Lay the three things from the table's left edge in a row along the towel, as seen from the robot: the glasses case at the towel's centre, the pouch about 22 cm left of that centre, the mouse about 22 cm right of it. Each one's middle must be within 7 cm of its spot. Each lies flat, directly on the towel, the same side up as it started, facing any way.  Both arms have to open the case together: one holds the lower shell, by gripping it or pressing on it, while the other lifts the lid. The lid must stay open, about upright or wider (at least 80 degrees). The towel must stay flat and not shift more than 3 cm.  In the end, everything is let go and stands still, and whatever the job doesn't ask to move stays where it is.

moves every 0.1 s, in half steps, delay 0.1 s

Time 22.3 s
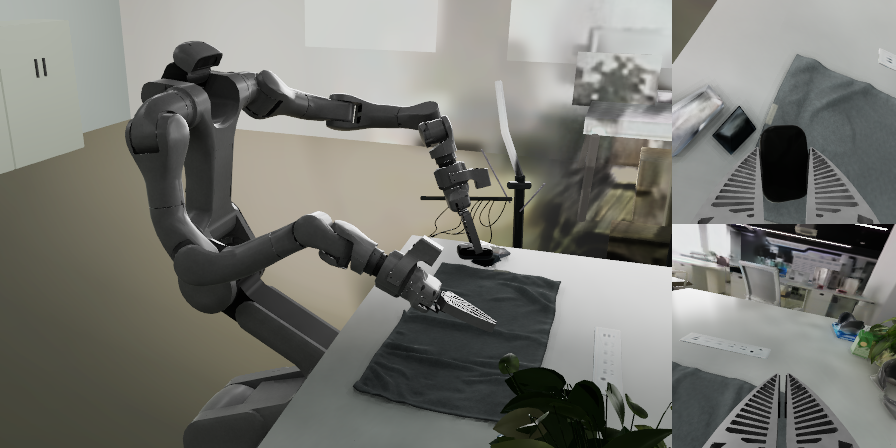C521 R577671561587540471477480405003e427656613 L597689699533592477494478403062e506594767 E500530

R469516537479486508500 L497484424497512497500
R466516541477486507500 L493490424497512499500
R467518538479488506500 L488498430500512500500
R469516537479488506500 L487502432500512500500
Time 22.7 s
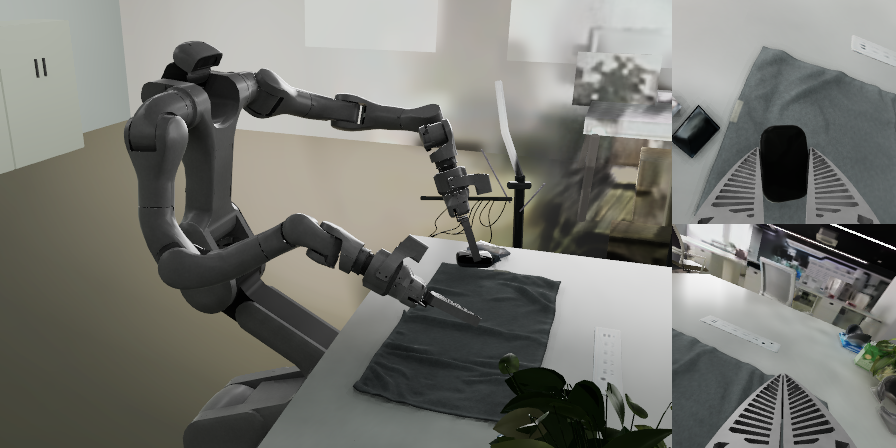C521 R571673569588539473487465407000e417658609 L594687684531591473485477404062e510593762 E500530

R469514542477486507500 L488502428499512498500e523490466
R470512539479486506500 L487502432499512498500e522486468
R470514539479486506500 L498486428499510496500
R471516541477486507500 L494490423499512498500
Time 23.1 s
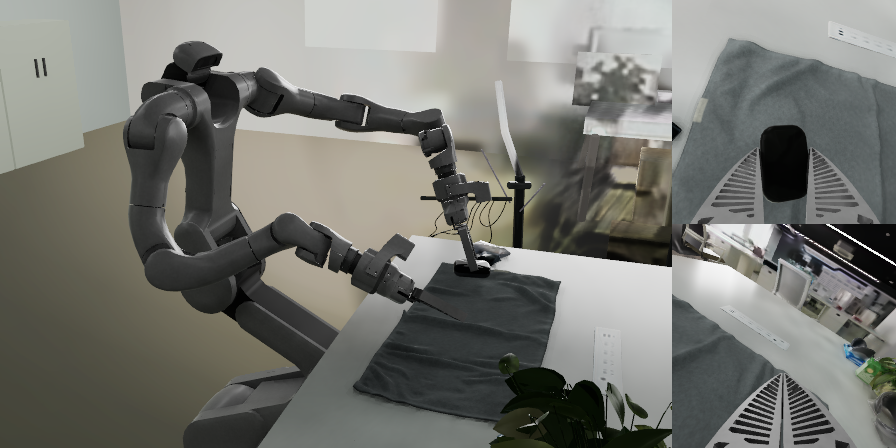C521 R566675577589538475497451413000e409658606 L591688671529591471477477405062e514592756 E500530

R472516540479488506500 L490500429500512500500
R474516540479488508500 L488500430500512500500
R475516541477486507500 L485500427500512500500e521484454
R480514537479488506500 L487500430499512498500e519480454
